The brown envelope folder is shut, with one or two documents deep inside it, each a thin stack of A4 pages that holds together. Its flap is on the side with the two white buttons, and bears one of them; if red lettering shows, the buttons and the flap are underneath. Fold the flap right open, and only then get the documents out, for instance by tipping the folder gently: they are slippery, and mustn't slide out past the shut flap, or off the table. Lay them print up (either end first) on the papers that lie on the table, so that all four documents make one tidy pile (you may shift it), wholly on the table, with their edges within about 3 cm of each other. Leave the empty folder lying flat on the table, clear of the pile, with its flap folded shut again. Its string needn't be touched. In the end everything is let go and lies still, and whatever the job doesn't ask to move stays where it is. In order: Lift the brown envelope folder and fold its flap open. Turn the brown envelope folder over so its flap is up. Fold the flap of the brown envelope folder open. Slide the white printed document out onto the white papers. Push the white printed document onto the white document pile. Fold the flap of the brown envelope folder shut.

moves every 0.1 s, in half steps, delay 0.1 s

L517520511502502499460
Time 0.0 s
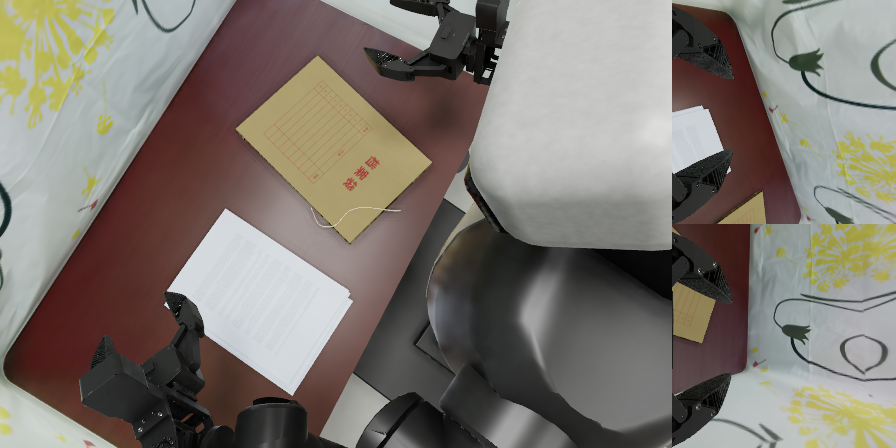C580 R511676361415527545546499589093e641647289 L425672246447556563578504562093e530665184

L533540521503504501460
L555570533505506497460
L567588539507508496460e598470488
L575596541507508493475e589460475
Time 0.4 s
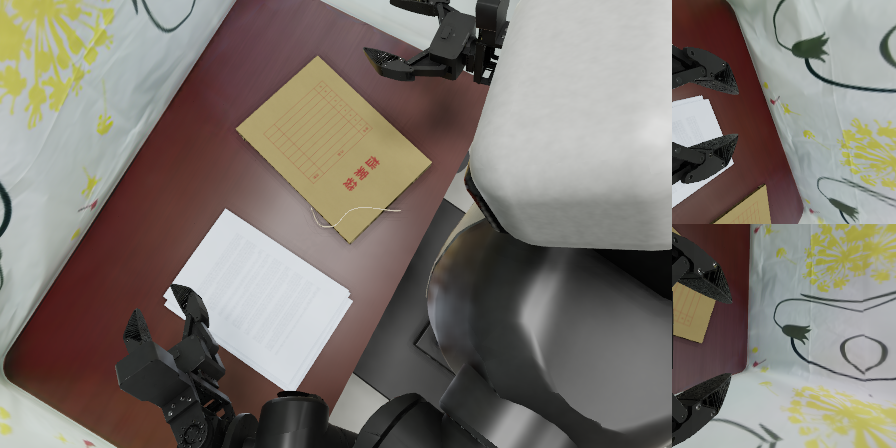C580 R511676361415527545546499589093e641647289 L432680252448553567581504559050e540664185

L577596536504508492485
L581590539507504488495
L585584542509500484500e548466482
L593576542512494475500e538466475
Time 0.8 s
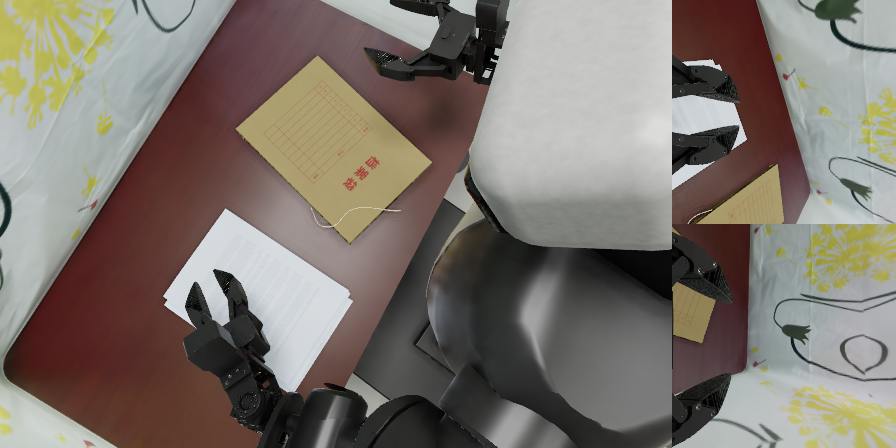C580 R511676361415527545546499589093e641647289 L446697260453552571582497557031e555657182

L598572538511492469500
L599558537512486463500
L599550537514480460500e525472483
L594540533512480461500e518474481
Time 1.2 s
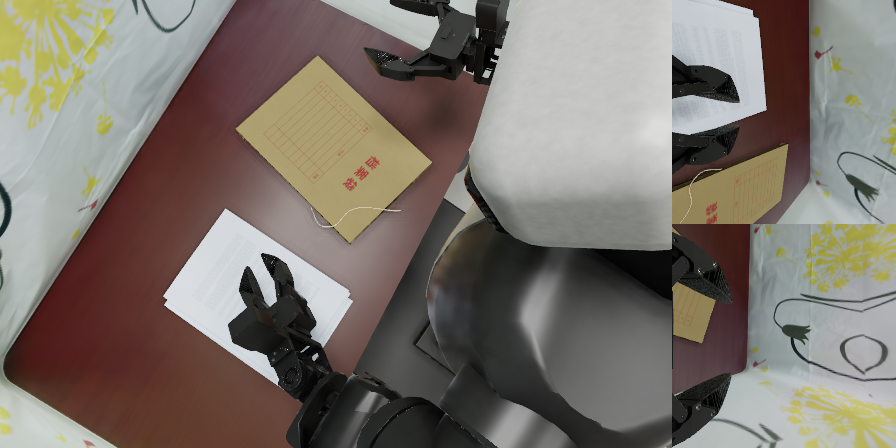C580 R511676361415527545546499589093e641647289 L466710269458556572571470564031e562651179

L592536530509482460500
L587528526511480459500
L580522523511476459500e513482487
L578524520508476458500e509482484
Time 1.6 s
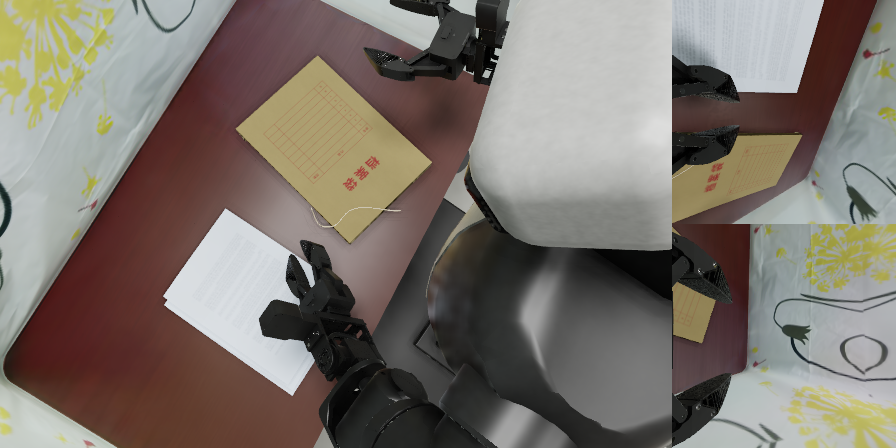C580 R511676361415527545546499589093e641647289 L482715274463560571551450570031e566647178

L578522520508480458500
L577520521511478459500
L574520521509476460500e511484491
L581522521508478458500e507484488
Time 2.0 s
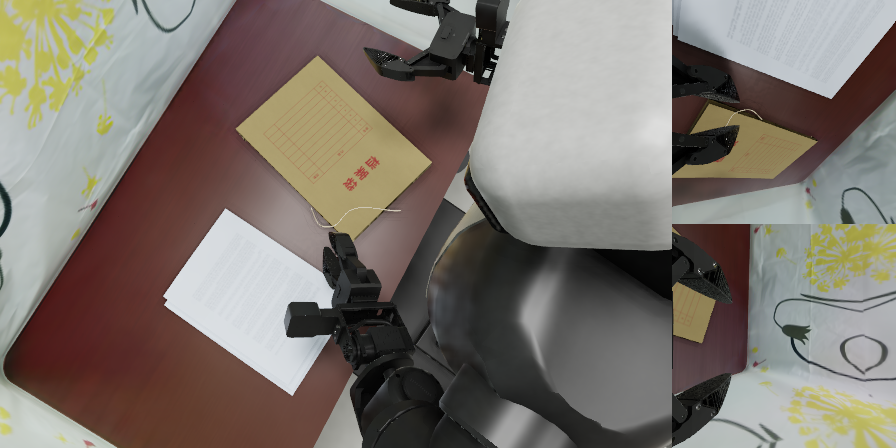C580 R511676361415527545546499589093e641647289 L498719278470565570517432571031e569643177

L582520522511478459500
L573518519509480463500
L563518516507482467500e506490494
L544512512504488478500e493496486
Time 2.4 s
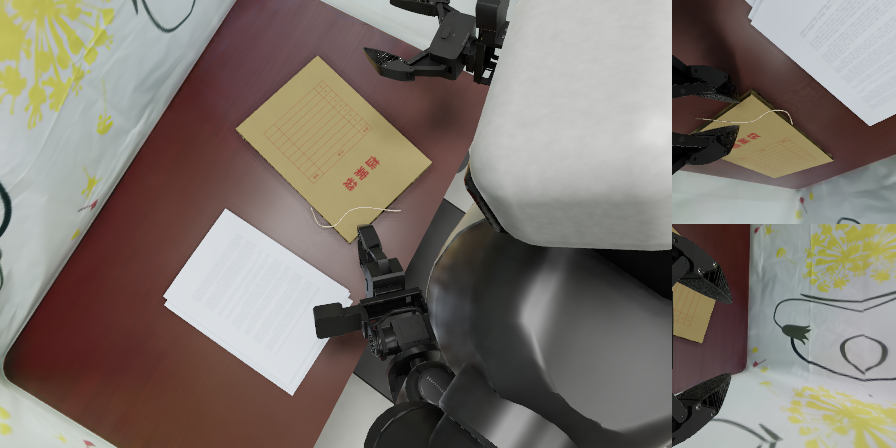C580 R511676361415527545546499589093e641647289 L510722282477567570490427567031e571640176

L533510507503494486500
L517504503503498493500
L507502500e494502494
hold
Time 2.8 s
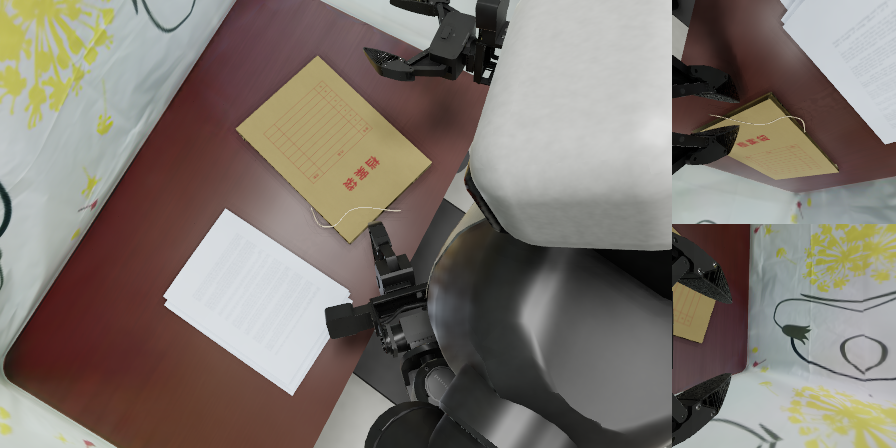C580 R511676361415527545546499589093e641647289 L515723283479568571481426565031e571640175

hold
hold
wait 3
L498506504
L496510505
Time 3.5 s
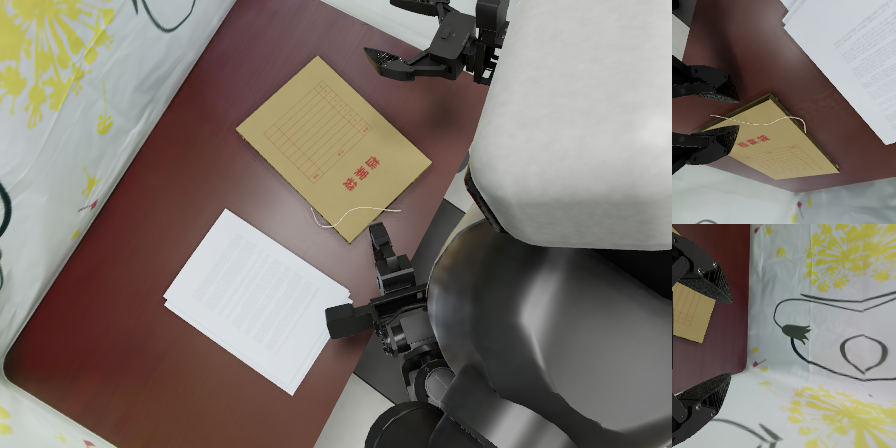C580 R511676361415527545546499589093e641647289 L516724283480568571481426565031e569641173

L497510507e470518484
L498506504e463516474
L503508505
L502510506497502499500
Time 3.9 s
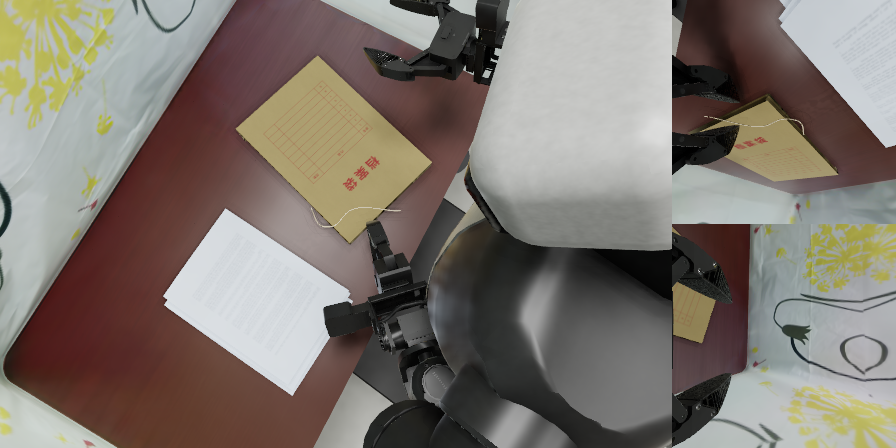C580 R511676361415527545546499589093e641647289 L515725284479568571481426565031e565643171

L499510506e467516486
L497508507e458516477
L504512502
L504508502
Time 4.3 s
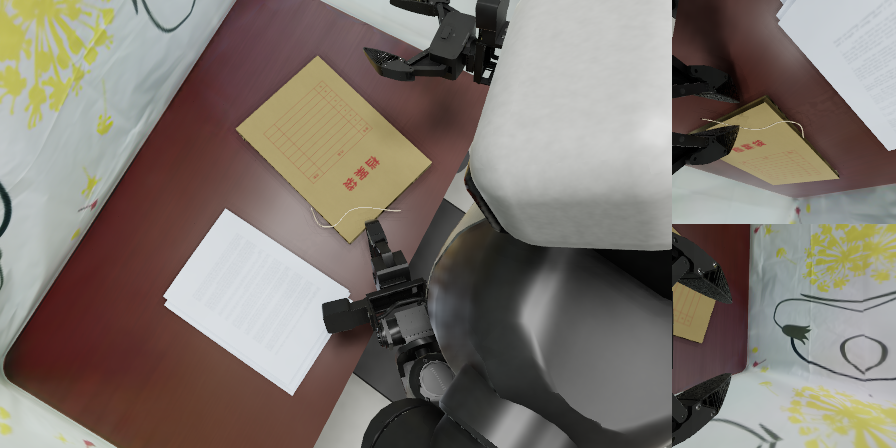C580 R511676361415527545546499589093e641647289 L514727285480569570481427566031e560645169

L501508502e468510485
L499510503e462512482
L506510501
L503508501
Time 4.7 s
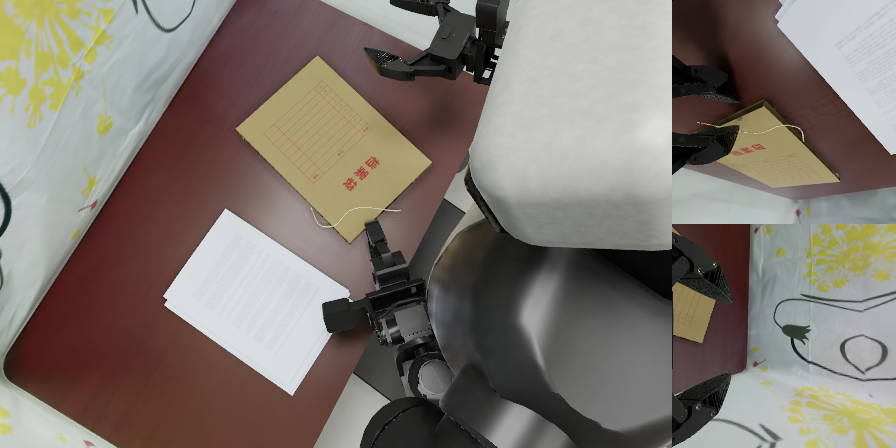C580 R511676361415527545546499589093e641647289 L514729285480568570481427566031e555647167

L502514499
L500500500
L500500500500500500500
hold
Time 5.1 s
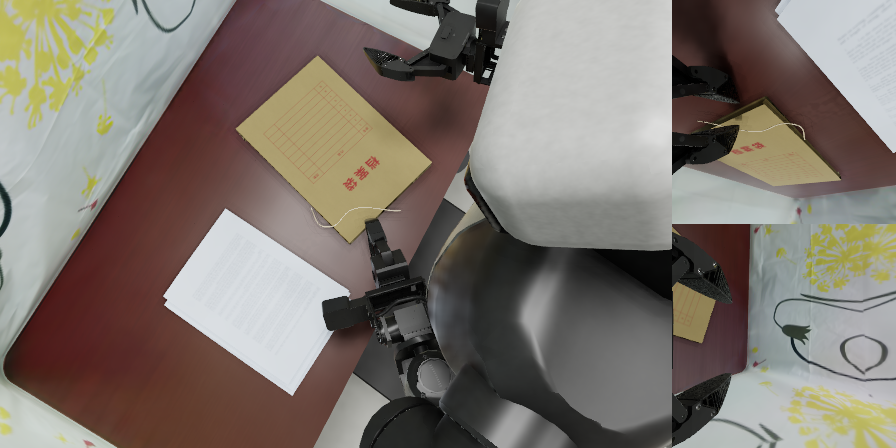C580 R511676361415527545546499589093e641647289 L514729286480568571481427565030e554648167

hold
L495496503
L489492509
L484492516
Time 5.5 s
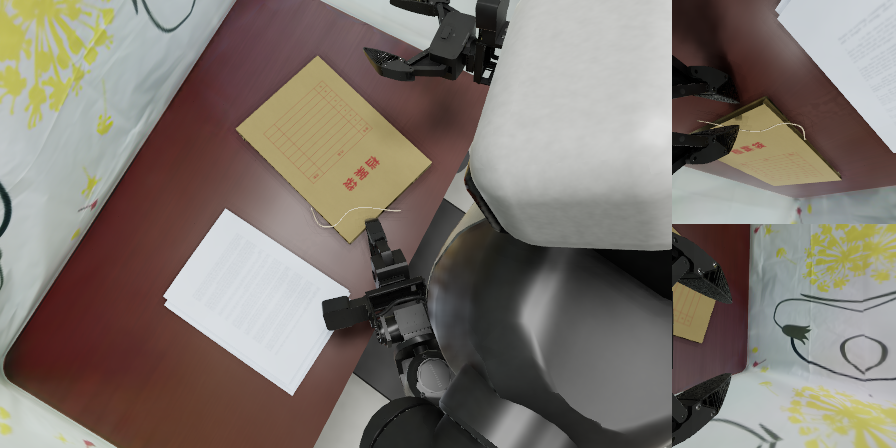C580 R511676361415527545546499589093e641647289 L514729287480568570481427565030e553649167

L479492519e468520502
L481494518e463520498
L490498514
L495500511
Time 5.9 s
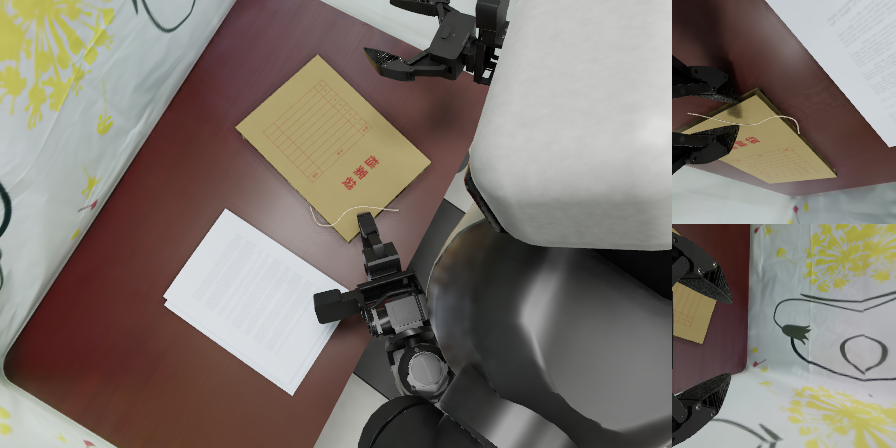C580 R511676361415527545546499589093e641647289 L511728290480568571481426565030e549651168

L492500510
L492500510
L491498511e476512499
L491498511e473512499
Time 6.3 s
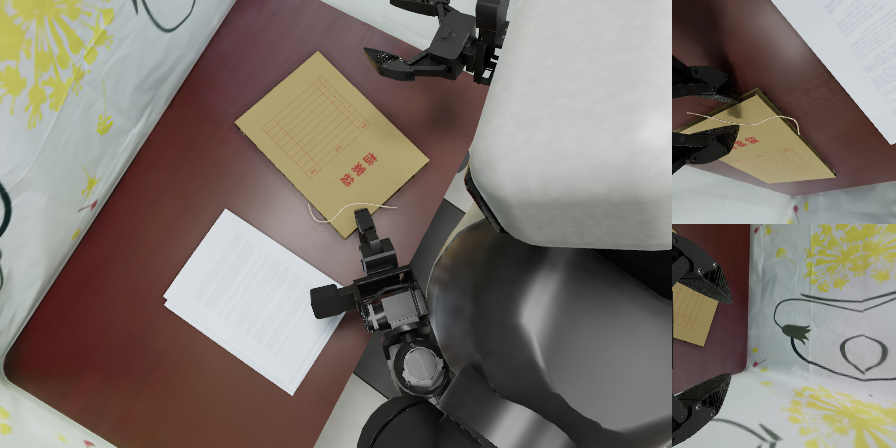C580 R511676361415527545546499589093e641647289 L509728291480568571481426565030e548653169

L496498508
hold
hold
hold
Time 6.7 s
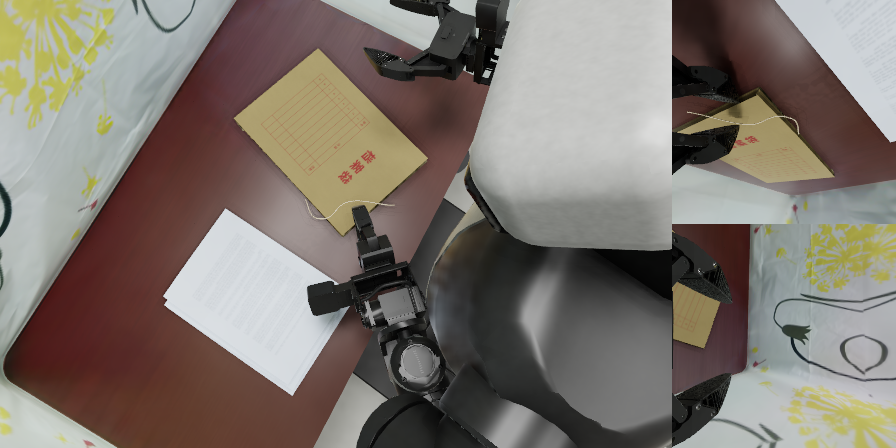C580 R511676361415527545546499589093e641647289 L508728292480568571481426565030e545654169

hold
L500498500500500500470
L500494500500500500470
L500490500500500500479
L500488500500500500491
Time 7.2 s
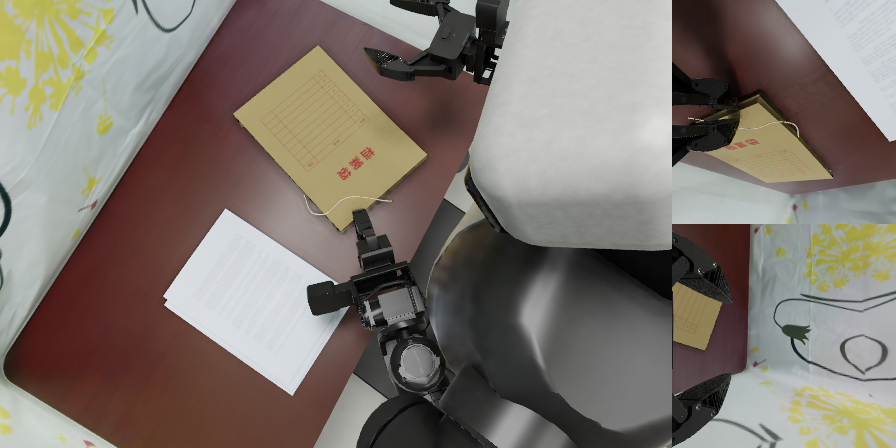C580 R511676361415527545546499589093e641647289 L508728292480568571481426565010e545654169

L502482499511498498491
L503474501522494493492e491486475
L499474496523494492493e489482473
L501474497526494492494
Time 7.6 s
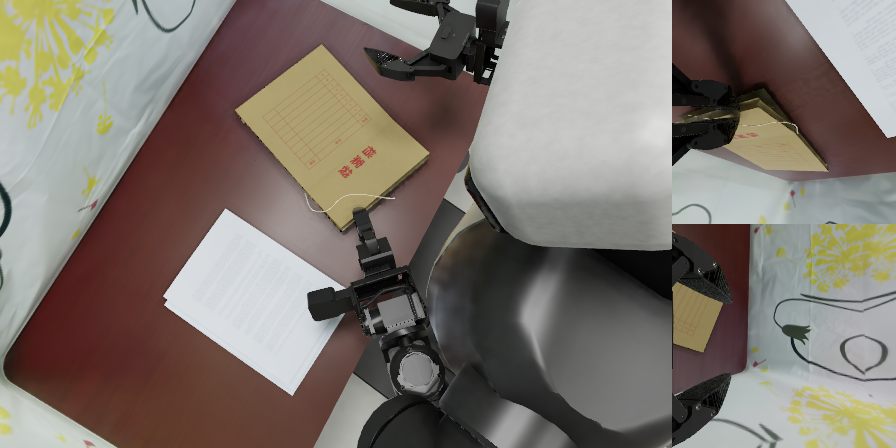C580 R511676361415527545546499589093e641647289 L508722293480559578476420554006e544652166

L499476496523494492495
L500484493519494492500
L499488496514496496500
L501496497508498497500
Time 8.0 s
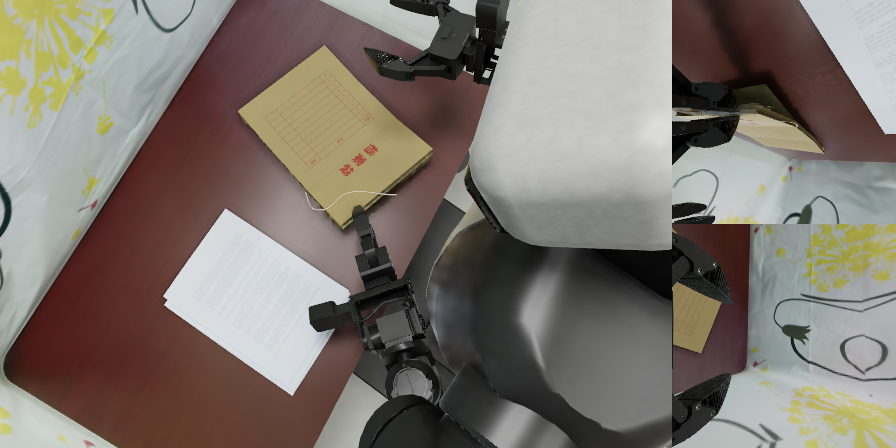C580 R511676361415527545546499589093e641647289 L508718293479547586469414540003e544649163

hold
hold
hold
hold
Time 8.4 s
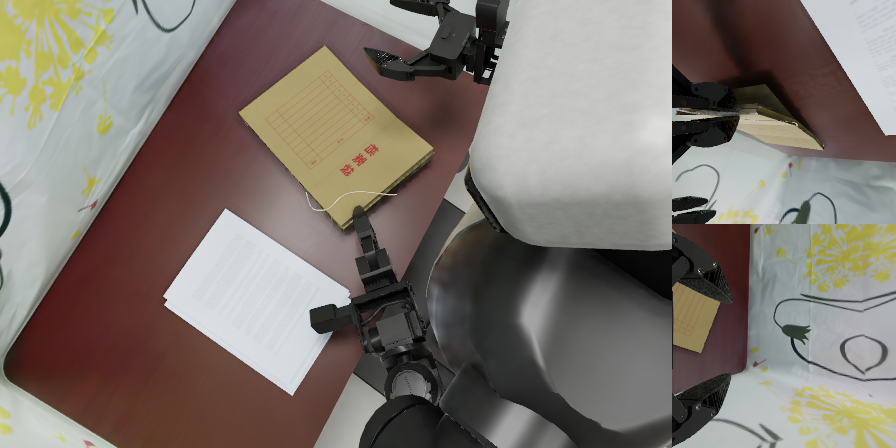C580 R511676361415527545546499589093e642646289 L508718293479546586469413539003e543649162

R510500486508494497500 L496496491505504504498
R521500474516488494500 L492490484510508508498
R533508456524480489500e560436532 L485490474514512510498
R542510448529476486500e563424537 L482488469519516511498
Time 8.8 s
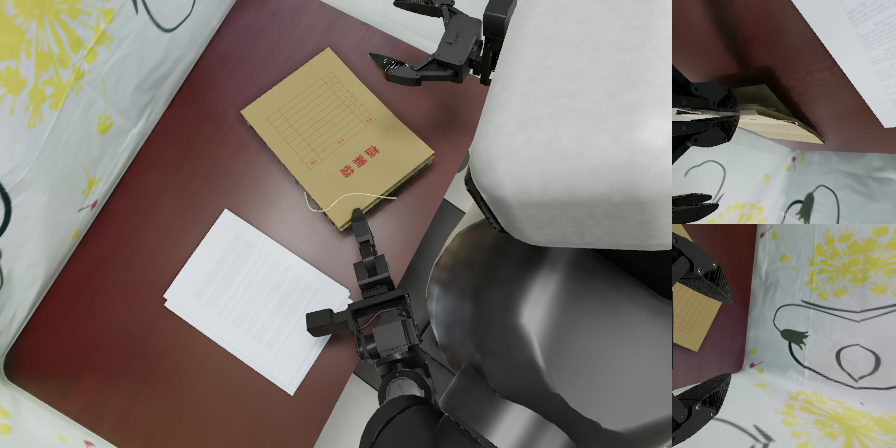C580 R514674357412524541539488591093e647640291 L507715291482538591474409533003e538647159

R548514442531474485500 L473492463517520511499
R549514443531476485500 L466492460511522509499
R547516445531476485500 L459492460507524507499
R546512446531476485500 L457494461503526505499
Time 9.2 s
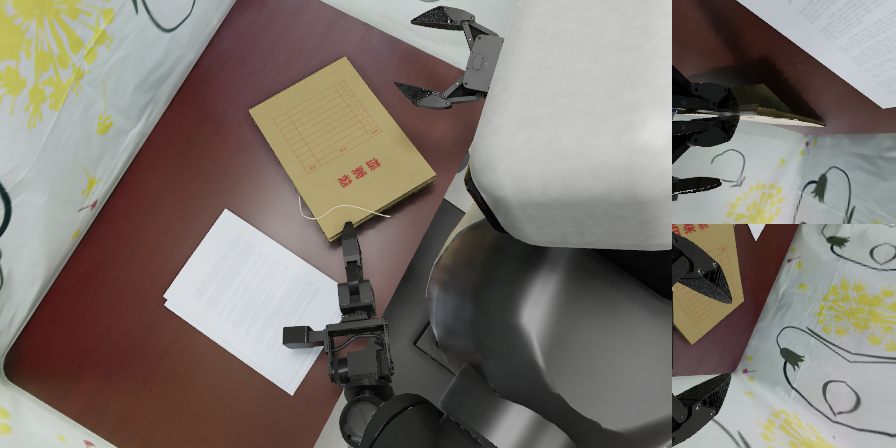C580 R523675345408525530520463591093e656626295 L503713283495528596483405527002e524644154

R543516450532476486500 L453496462499526503499
R539518450531474489500 L454496463498526501499
R536526452531474489500 L454496463498528501499
R532526455532476491500 L451496463498528501499
